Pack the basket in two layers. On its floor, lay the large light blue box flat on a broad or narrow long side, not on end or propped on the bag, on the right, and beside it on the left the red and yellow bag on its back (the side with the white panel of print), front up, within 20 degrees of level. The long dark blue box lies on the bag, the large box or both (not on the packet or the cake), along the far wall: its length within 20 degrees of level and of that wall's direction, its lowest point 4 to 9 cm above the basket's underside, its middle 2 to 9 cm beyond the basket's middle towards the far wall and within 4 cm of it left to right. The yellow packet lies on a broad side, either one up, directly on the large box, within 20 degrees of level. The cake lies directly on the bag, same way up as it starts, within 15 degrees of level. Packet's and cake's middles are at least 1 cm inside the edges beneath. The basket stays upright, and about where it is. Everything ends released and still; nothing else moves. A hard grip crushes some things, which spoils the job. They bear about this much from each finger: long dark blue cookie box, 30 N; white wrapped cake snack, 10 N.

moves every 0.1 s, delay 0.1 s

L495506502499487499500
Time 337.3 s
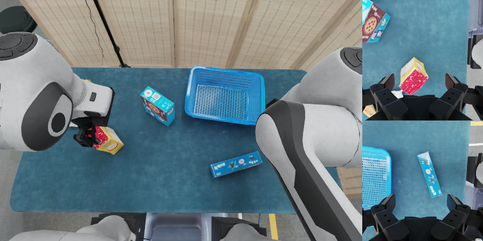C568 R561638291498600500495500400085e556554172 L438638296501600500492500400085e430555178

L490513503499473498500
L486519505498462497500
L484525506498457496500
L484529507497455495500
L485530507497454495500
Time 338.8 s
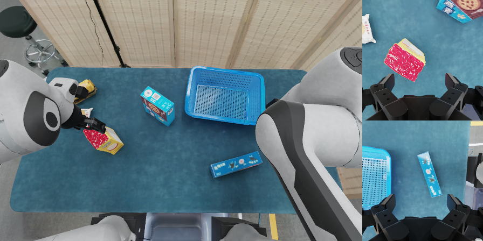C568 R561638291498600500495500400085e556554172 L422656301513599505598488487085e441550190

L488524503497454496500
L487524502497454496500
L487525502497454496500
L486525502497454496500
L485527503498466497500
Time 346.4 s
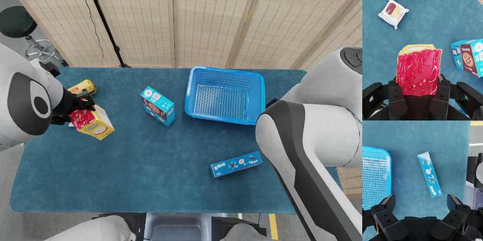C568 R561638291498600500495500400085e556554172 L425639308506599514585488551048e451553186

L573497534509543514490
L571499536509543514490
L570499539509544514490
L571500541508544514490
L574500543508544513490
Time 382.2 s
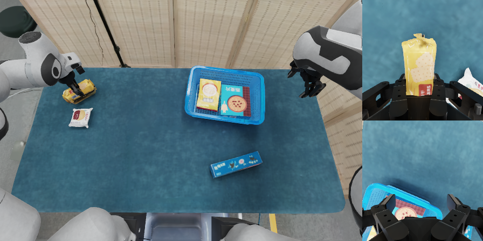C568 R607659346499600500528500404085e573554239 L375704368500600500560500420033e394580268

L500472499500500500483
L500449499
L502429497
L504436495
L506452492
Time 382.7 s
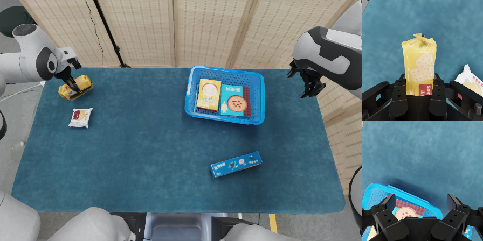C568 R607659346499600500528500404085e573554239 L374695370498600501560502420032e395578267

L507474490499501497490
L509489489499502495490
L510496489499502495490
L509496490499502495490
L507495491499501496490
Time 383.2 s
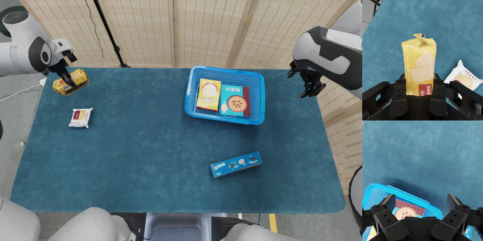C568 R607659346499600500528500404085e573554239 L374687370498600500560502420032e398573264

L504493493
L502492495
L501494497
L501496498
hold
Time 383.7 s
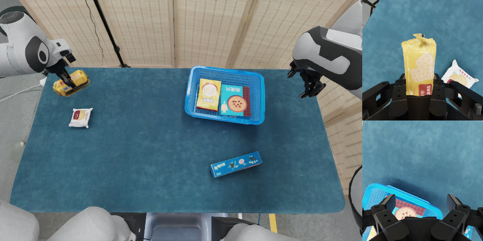C568 R607659346499600500528500404085e573554239 L375686368501600500560500420032e398572262

hold
L500502501
L500502502
L499501502
L499501502
L499501502
L499501502
L499501502
L499501502
L499501502
L499501502
L499501502
L499501502
L521494500503503501490
L543488498505505501490
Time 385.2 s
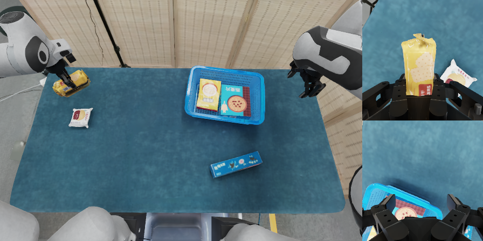C568 R607659346499600500527500404085e573554239 L376685367500600500560500420032e399571262

L564481494508507502490
L576476487508509503490
L579474481508509505490
L577475477508508505490
L574480476509507505490
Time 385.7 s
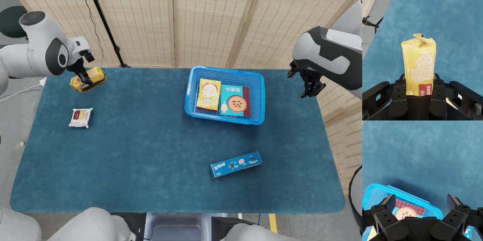C568 R607659346499600500527500404085e573554239 L399680369501600509551507414032e406565258

L573485477509507505490
L572489477509507505490
L573491479509507504490
L573492480509507504490
L572492481509508505490
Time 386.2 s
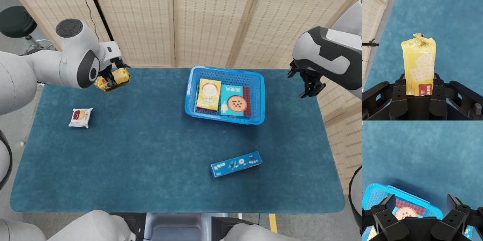C568 R607659346499600500527500404085e573554239 L428676365500598520541519411032e419557252

L571492482509508505490
L570491483510508506490
L570491483510509506490
L570491484511509505490
L569491485511509505490
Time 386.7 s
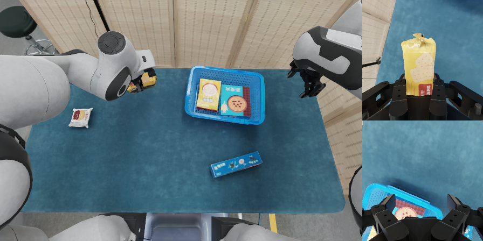C568 R607659346499600500527500404085e573554239 L457674361500595531531529409032e429554249

L568492485511508505490
L568492486511508504490
L568492487511509504490
L569490490511509504490
L570490493511509503490
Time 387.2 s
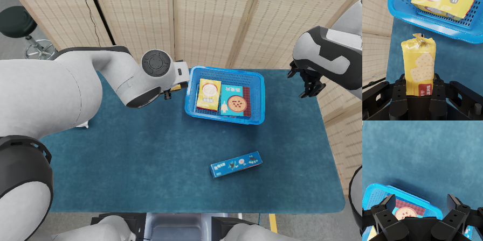C568 R607659346499600500527500404085e573554239 L485672356500591541520541411032e436554249

L571490495510509503490
L572493496510509503490
L573496498510509504490
L574499499510509503490
L575500499509509503490
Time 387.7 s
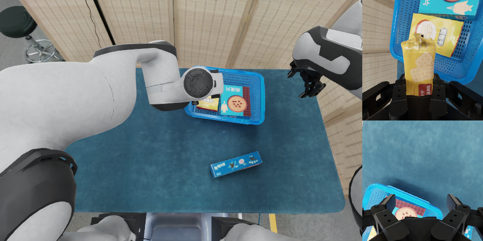C568 R607659346499600500527500404085e573554239 L513668351503585552508552415032e444555250

L576500500509509503490
L576499501510509503490
L577498501511509502490
L576500502511509502490
L575502502510508502490
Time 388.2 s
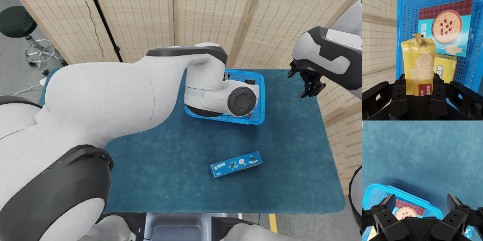C568 R607659346499600500527500404085e573554239 L541666348507579560496561421033e453561256

L564516507509507502490
L553528512508506501490
L535541517506504500490
L521548519504502500490
L511548520503501500490
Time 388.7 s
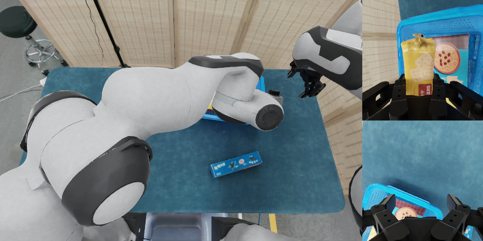C568 R607659346499600500527500404085e573554239 L561673348510575565489566426033e464570263

L509544519503501499490
L509534516503501499490
L511526512503501498490
L512514508503502498490
L511505506504502498490
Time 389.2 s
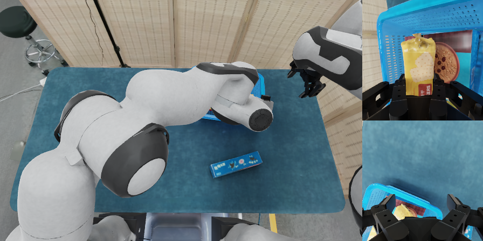C568 R607659346499600500527500404085e573554239 L561689353508575565489566425033e469580270

L510501503503502498490
L508501502503502498490
L507501502503502498490
L507500502503502498490
L505500496499502499527
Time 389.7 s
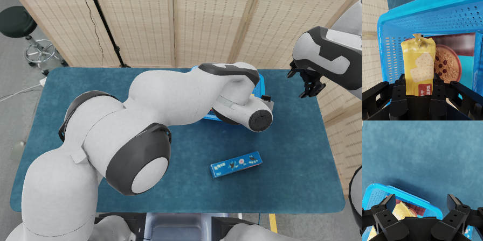C568 R607659346499600500527500404085e573554239 L562690353509574566489567426033e469581270

L503498490496501500527
L500498485493501501527
L498498481490500502520
L496498479489501503508
L493499479488501503500
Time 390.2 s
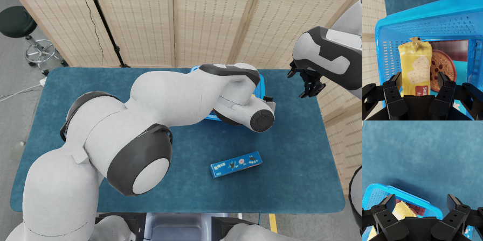C568 R607659346499600500527500404085e573554239 L564690351510577563489564424060e470581270

L490499479488501503500
L487500478488501503500
L487500481491501503500
L487500484494501503500
L487484482495500503500
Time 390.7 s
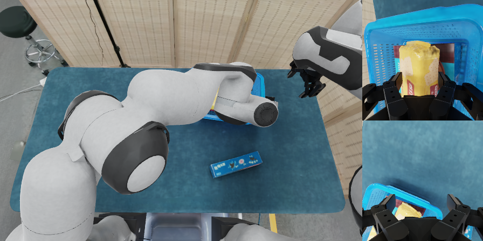C568 R607659346499600500527500404085e573554239 L565691347510583555488556418060e468580271

L487469478496500503500
L485456473496501503500
L482447471498501503500
L480459475498501504500
L479476480498500504500
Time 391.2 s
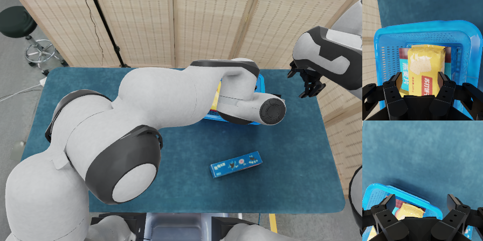C568 R607659346499600500527500404085e573554239 L566680343512583554489555417060e466575267

L479492484497500505500
L482502487496500504500
L484505488496500504500
L485504489496500504500
L488500491497500503500
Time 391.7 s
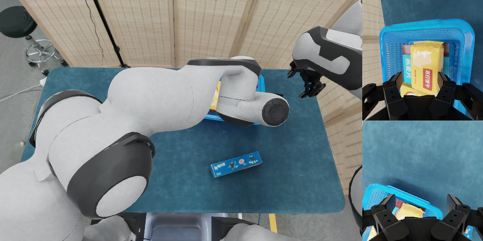C568 R607659346499600500527500404085e573554239 L564677340510584554488555417060e464571264

L492497494
L495495497
L498496498
L500498499
hold
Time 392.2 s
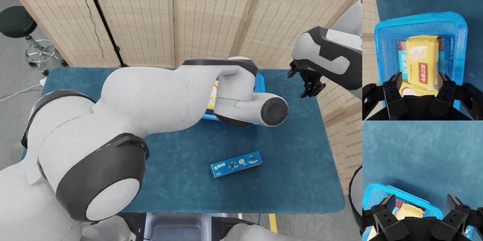C568 R607659346499600500527500404085e573554239 L561676338508585552487553416060e462569263

L502502501
L502502501
L502502501
L502502501
L502502501
L502502501
L502502501
L502502501
L502502501
L502502501
L502502502
L502501502
L502500502
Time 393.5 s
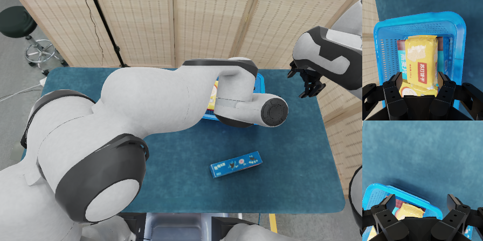C568 R607659346499600500527500404085e573554239 L561676338508585552487553416060e462569263

L502499502
L502499502
L502499502
hold
hold
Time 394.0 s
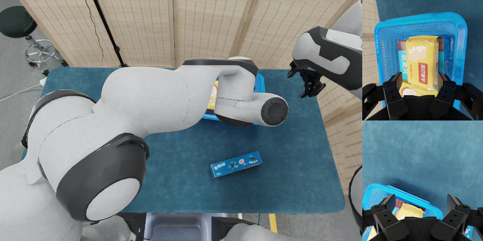C568 R607659346499600500527500404085e573554239 L561676338508585552487553416060e462569263

hold
hold
hold
hold
hold
L481498500498493498525
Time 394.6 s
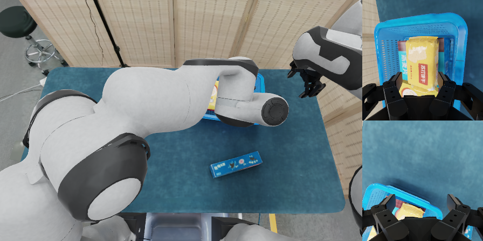C568 R607659346499600500527500404085e573554239 L561676338508585552487553416060e462569263

L462497499496485496525
R487509482499500502500 L443495499494478495524
R474518464499500504500 L428492496493474494513
R462526448498500506500 L416489493494474494500
R454528439499500507500 L410489491495475494500
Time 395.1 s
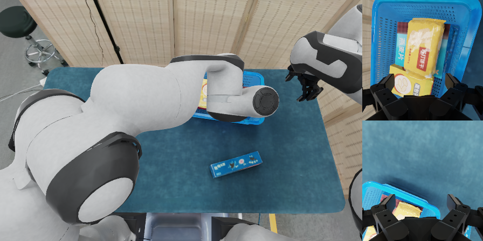C568 R604662342498600498527499404085e572553237 L549677341502589546508546412085e459567261

R452527435499499507500 L407491488495477495500
R453525435500499508500 L407493486495479495500
R453524435500499508500 L408494485496480496500
R454524437500499508500 L409495485496481496500
R454525439500499508500 L410496485496482496500
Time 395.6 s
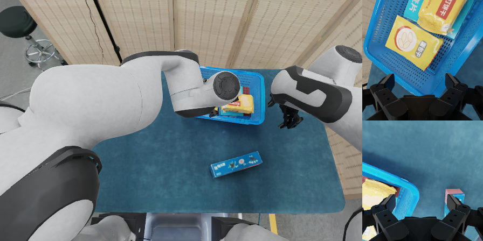C568 R588675319489599495527498404085e563549227 L519676341496592539536537414085e448557252

R453525440500499508500 L410496485496483496500
R453525441501499508500 L411496486497484497500
R454524442501500508500 L411497486497484497500
R456523444501500507500 L413497485497484497500
R457522446501499507500 L414497485496484497500
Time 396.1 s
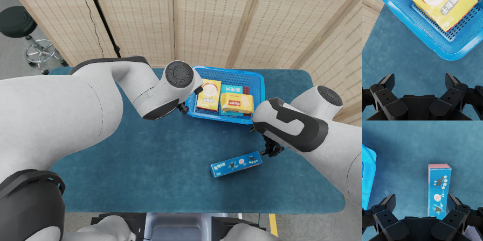C568 R571686296480598492527498404085e556547217 L488675341493595531558529423085e441552242

R465516457501499505500 L414498485496483497500
R473511468502499503500 L415498486497483497500
R483503484503499502500 L416498486497484497500
R490498495503499502500 L417498486497484497500
R494495502503499502500 L418499486496484497500
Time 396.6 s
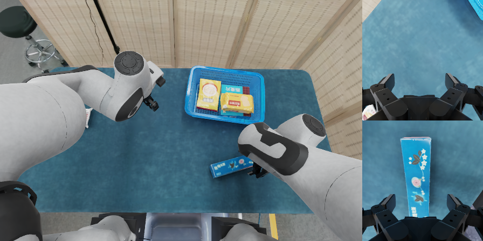C568 R561694281476597490527497404085e552546211 L457675340492597523575521437085e437549235

R495494505503500502500 L418499486496484497500
R495495506503500502500 L419499485495483497500
R495495505503500502500 L420499485494483497500
R495496504 L422500485494483497500
R496497503 L423500488494483497500
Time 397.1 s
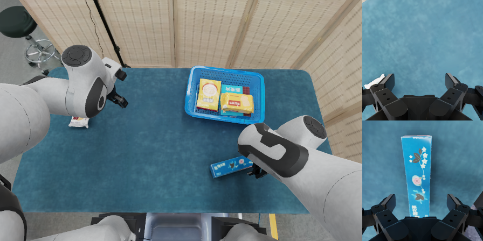C568 R560693281475597492527499404085e552546210 L426676339493599516588513455085e432549234

R498498501 L425507491494483496500
L427516493493482496500
L432532496492481495500
L436546498492481494500
L443555499492481494500
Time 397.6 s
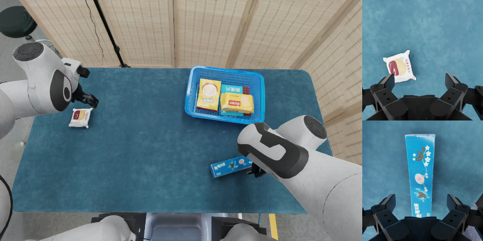C568 R560692282475597493527500404085e551546209 L398678336495600508597507477085e426550238

L448560500492482494500
L460551501495487496500
L470540503497491497500
L484523503499495498500
L493510502500497499500
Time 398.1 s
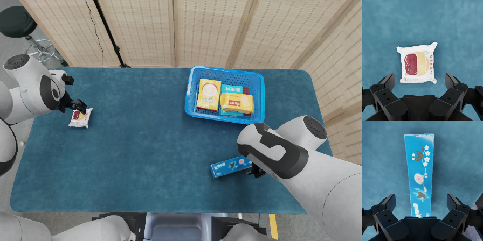C568 R560692282475597493527500404085e551546209 L380696336499600500600501494085e416558253

L498502501
hold
L500499498
L500500497
L500500497
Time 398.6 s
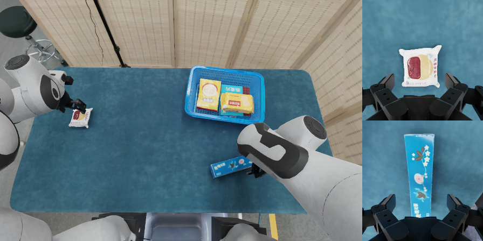C568 R560692282475597493527500404085e551546209 L379698337499600499600501495085e415560256

L501500497
L502500497
L503500498
L503500498
L502500498
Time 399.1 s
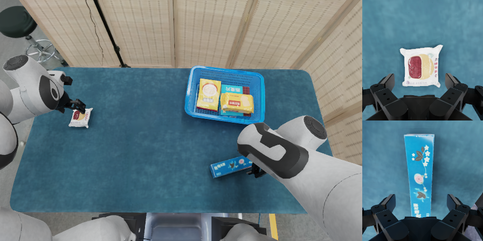C568 R560692282475597493527500404085e551546209 L379698337500600500600500496085e414560255

L501499498
L500499498
L500498499
L500498499
L500498499
L500498499
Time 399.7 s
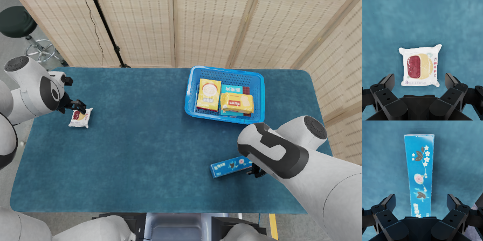C568 R560692282475597493527500404085e551546209 L379698336500600500600500496085e414560255

hold
hold
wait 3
R497512501
R495524501
R493535500
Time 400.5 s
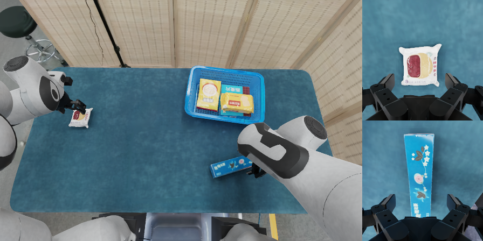C568 R559693282474596493527501404085e552547210 L379697336500600500600500496085e415559255

R492544499499499500500
R490547499
R490546499
R491540501
R491533504
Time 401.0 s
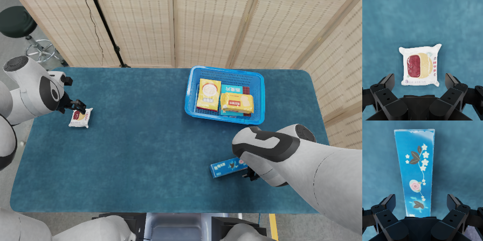C568 R558703280474596493527501404085e556547222 L379697336500600500600500496085e415559255

R493524506
R494516507
R495511507
R496508506
R496508506
